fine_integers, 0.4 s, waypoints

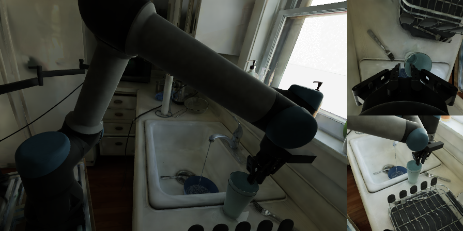R 557 -269 153, -10 3 -99, -96 25 11, 28. Camera 82 -461 525, 50 76 -42, 86 -49 14
55743,-26945,15254,18844,-24297,-1355,2819

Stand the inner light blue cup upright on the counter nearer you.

55748,-26920,15208,18844,-24297,-1357,8
